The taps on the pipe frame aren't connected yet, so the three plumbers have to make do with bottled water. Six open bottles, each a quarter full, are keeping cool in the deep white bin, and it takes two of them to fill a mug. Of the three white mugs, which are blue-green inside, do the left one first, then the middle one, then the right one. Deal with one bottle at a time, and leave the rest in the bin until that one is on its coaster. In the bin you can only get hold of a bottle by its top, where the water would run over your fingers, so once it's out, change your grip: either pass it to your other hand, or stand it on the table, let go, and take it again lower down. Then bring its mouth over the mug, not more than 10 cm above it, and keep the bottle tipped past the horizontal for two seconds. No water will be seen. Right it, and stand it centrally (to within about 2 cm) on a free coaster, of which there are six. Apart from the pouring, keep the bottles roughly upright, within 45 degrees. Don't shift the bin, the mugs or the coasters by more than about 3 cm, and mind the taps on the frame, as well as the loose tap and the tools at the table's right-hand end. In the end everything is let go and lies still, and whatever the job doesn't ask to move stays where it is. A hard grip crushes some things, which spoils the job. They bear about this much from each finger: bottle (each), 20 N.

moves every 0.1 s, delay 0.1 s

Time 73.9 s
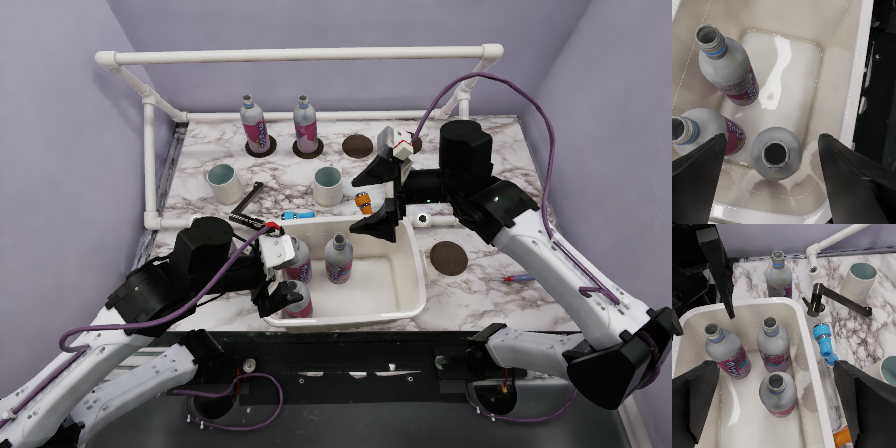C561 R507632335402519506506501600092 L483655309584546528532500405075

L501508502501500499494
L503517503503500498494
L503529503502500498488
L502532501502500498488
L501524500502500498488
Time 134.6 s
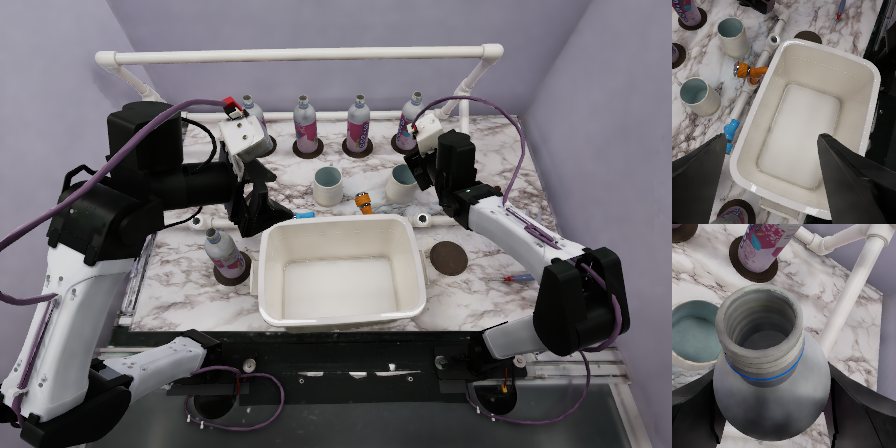C561 R562665389490537592588460526064 L480614328584537540543500410074

R487475435504461537500
R490493421500459533500
R491506413496459529500
R491524418497462522500
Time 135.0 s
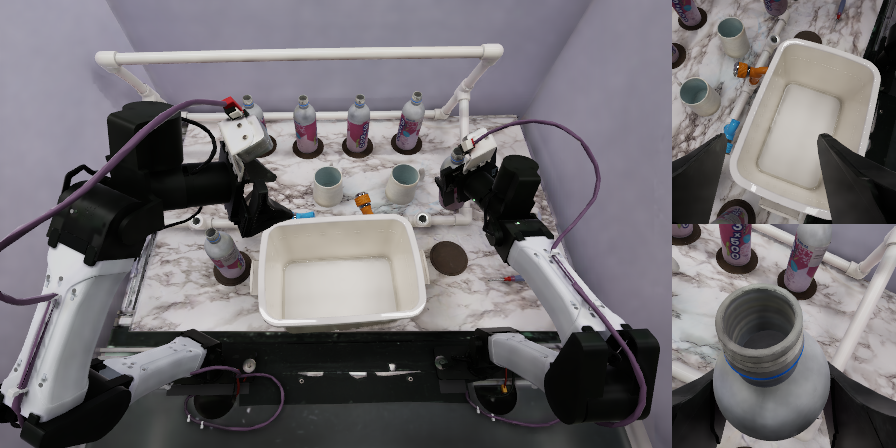C561 R567660371457523587587485547064 L480614328584537540543500410074

R492535424499466517500
R494541442501474510500
R498540458505481505500
R500530476503489502500
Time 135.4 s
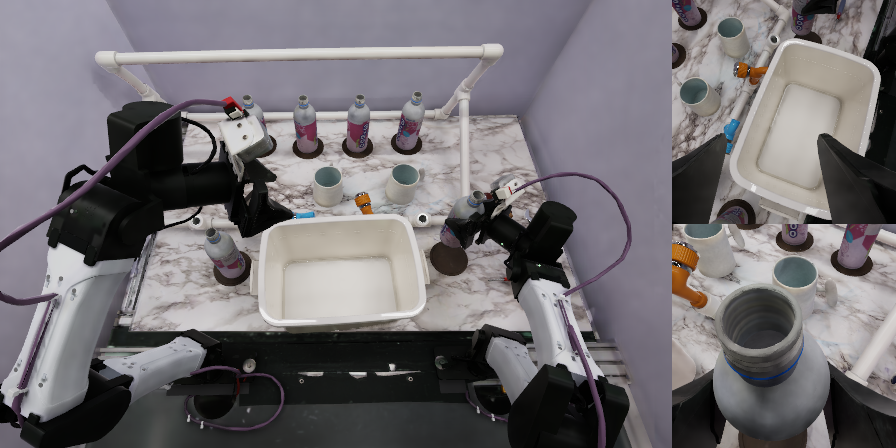C561 R571673353440519578579500561064 L480614328584537540543500410074

R502525486500496502500
R500514492
R497509494499497501500
R496506494499497501500
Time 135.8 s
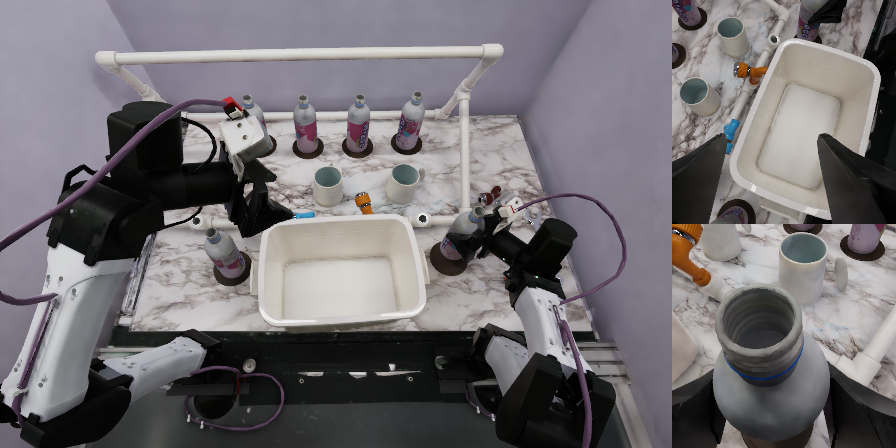C561 R572678351439518577579500562064 L480614328584537540543500410074

R495505495500496501500
R495505495499496501500
R495505495499496501500
R495505495499497501500
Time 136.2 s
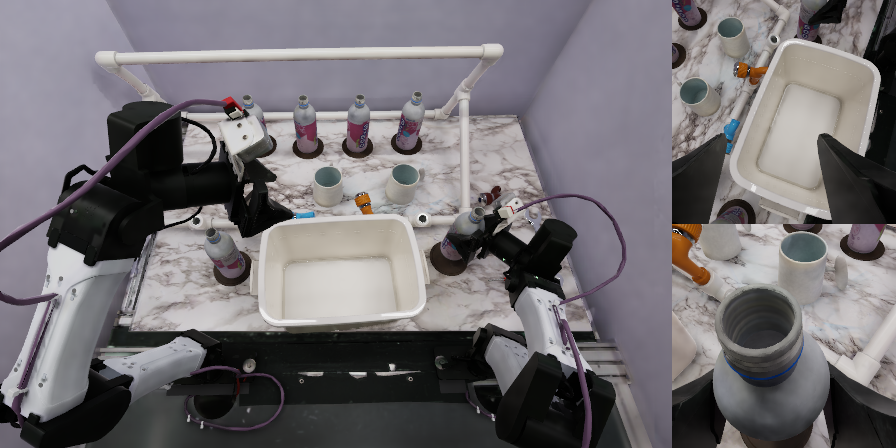C561 R572679351439518577578499562064 L480614328584537540543500410074

R496504495499498502500
R497503496
R499500498
R500498500
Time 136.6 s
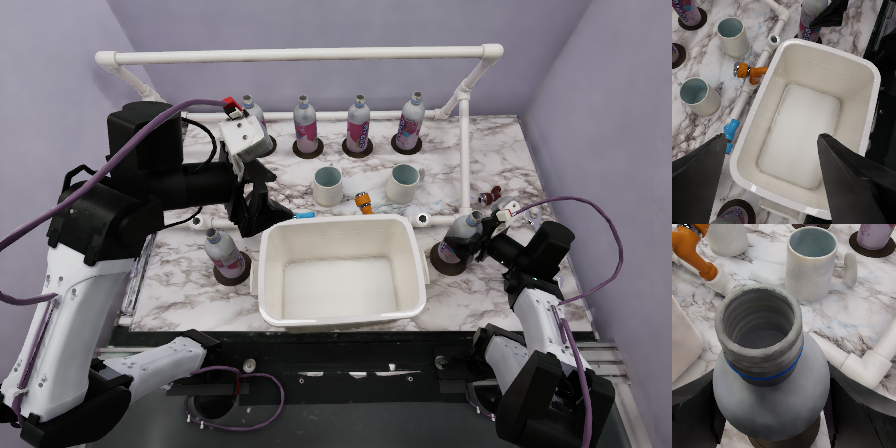C561 R571680349437518575577501564064 L480614328584537540543500410074

R500498501
R500498501
R500498501
hold
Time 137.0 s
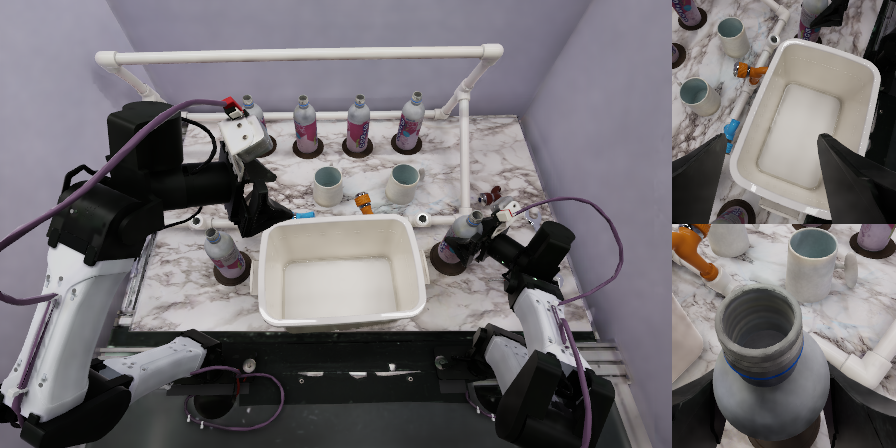C561 R571680349437518575577501564064 L480614328584537540543500410074

hold
hold
hold
hold
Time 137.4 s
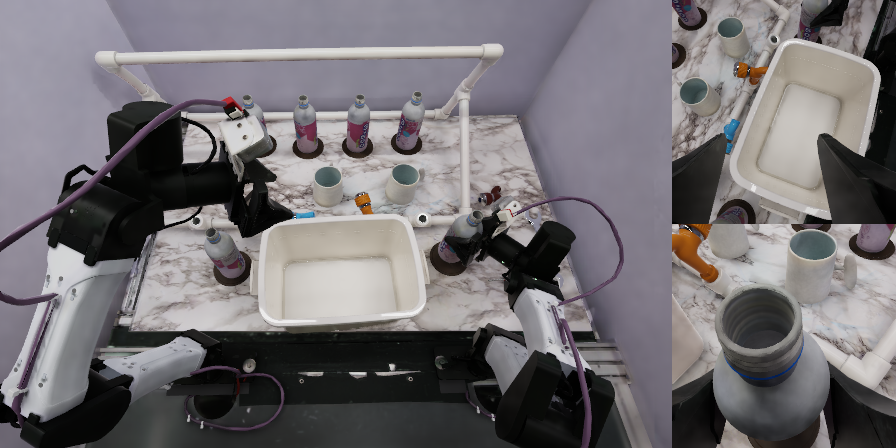C561 R571680349437517575577501564064 L480614328584537540543500410074

hold
hold
R502506501502500498500
R503513502504500498500
R503517502503500498500
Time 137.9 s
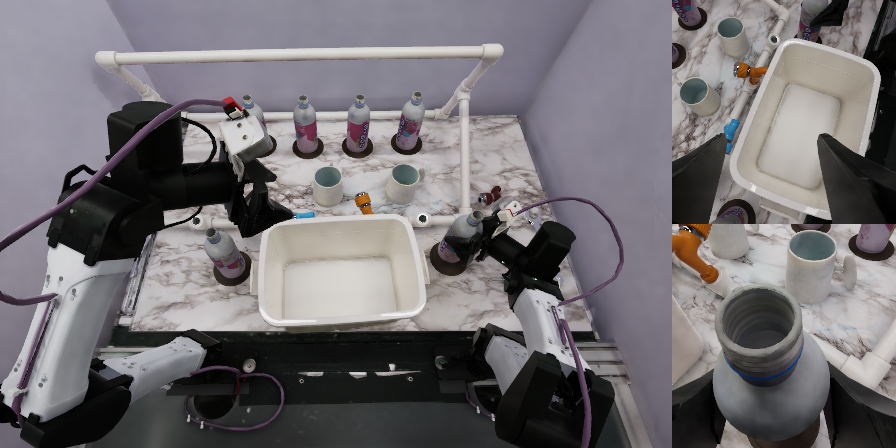C561 R571680349437517576577500564064 L480614328584537540543500410074

R502519501
R501513501501500499500
R501510500500500499500
R501507500
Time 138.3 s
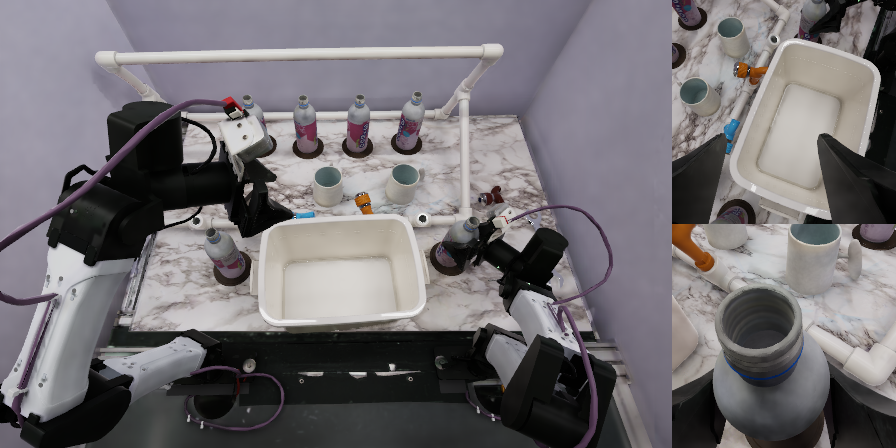C561 R571686349437517576577501564064 L480614328584537540543500410074

R501506500
R501504500
R501504500
R501504500
R501504500
R501504500
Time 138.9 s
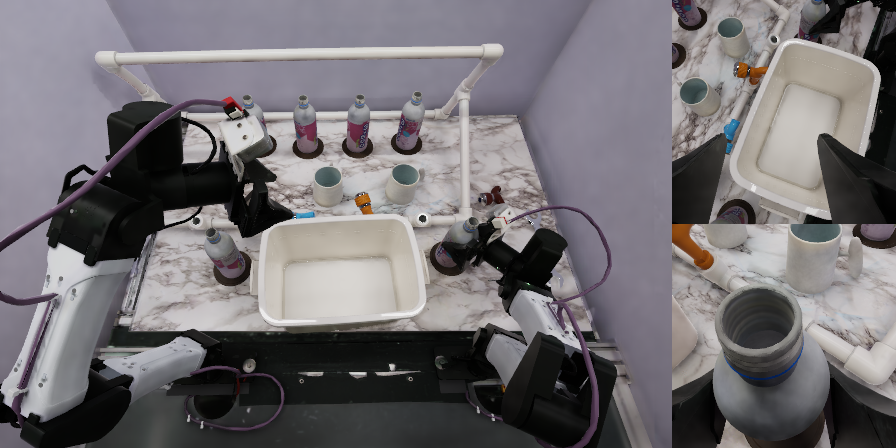C561 R571686349437517576577502564064 L480614328584537540543500410074

R501503500
R501502500
hold
hold
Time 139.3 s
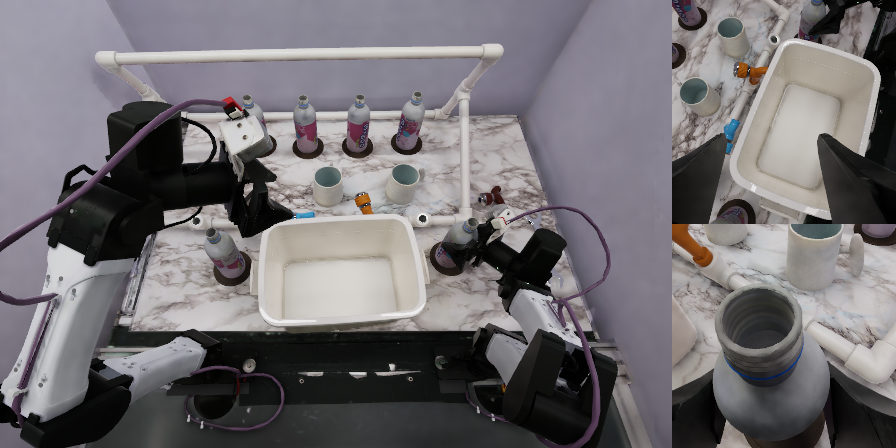C561 R571687349437518575577501564064 L480614328584537540543500410074

hold
hold
hold
R500500500500500500529
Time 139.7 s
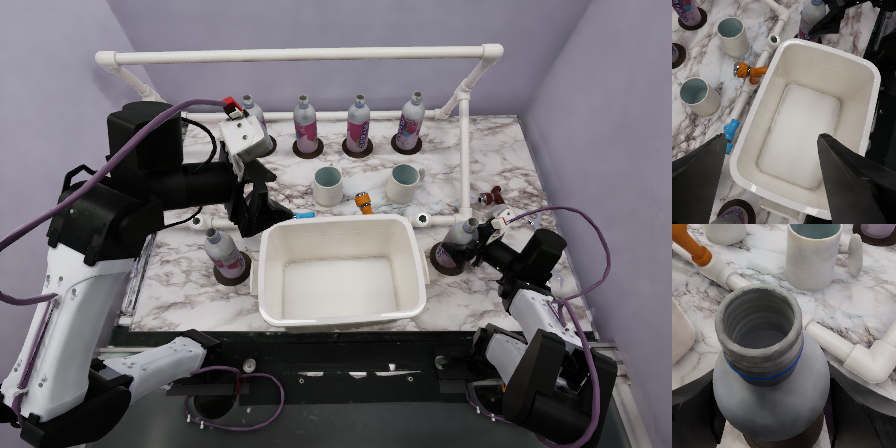C561 R571687349437518575577501564064 L480614328584537540543500410074

R500500500500500500529
R500501500500500500524
hold
R499502499
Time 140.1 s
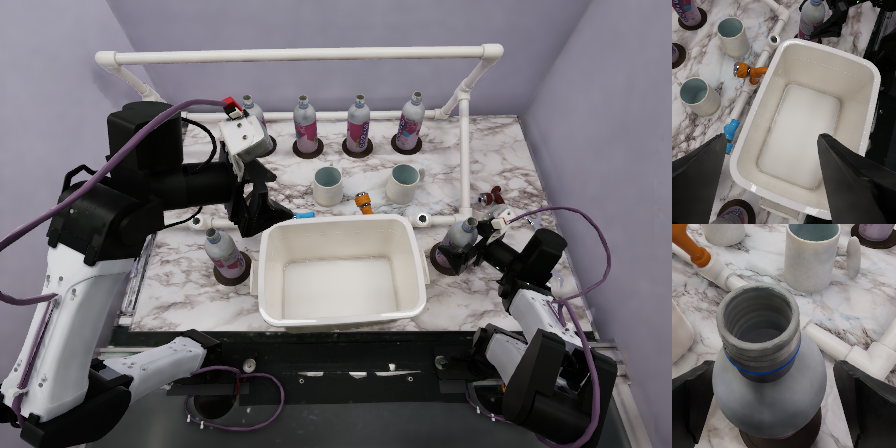C561 R572687350437517576577499564092 L480614328584537540543500410074

R499502499
R499502499
hold
R499501499
R499490496496499502500
R499479494494499503500
R499462490492498504500
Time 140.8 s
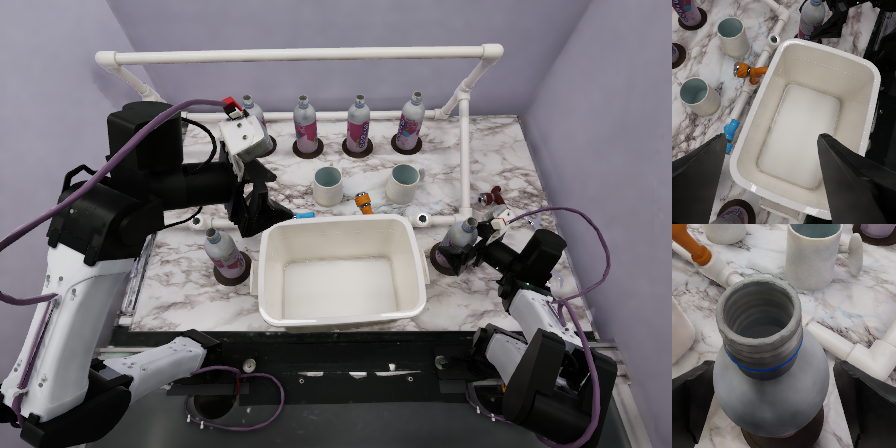C561 R571687349437519575577502564092 L480614328584537540543500410074

R499446489493497504500
R498436485493496505500
R497433481493496505500
R498436480495496504500
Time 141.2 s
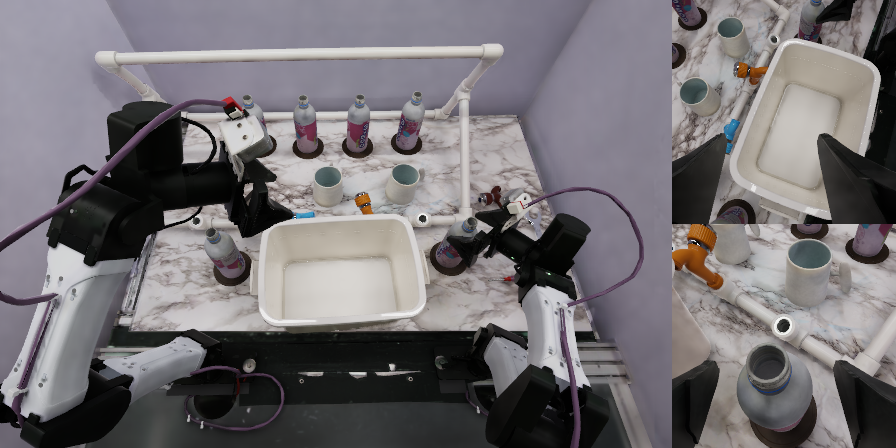C561 R573670348437519575577503564092 L480614328584537540543500410074

R500439481498497503500
R502456487501498501500
R503470493502500500500
R500484496
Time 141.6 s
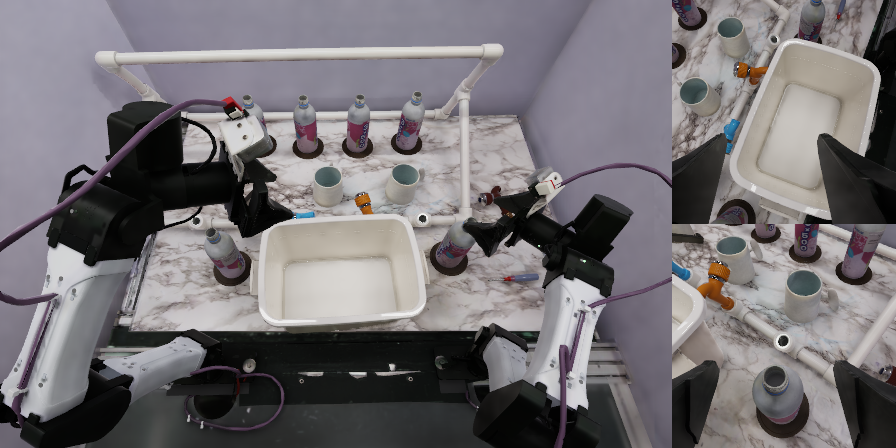C561 R576652345438519576577501563092 L480614328584537540543500410074

R499489497
R498489498
R498489498
R498489498
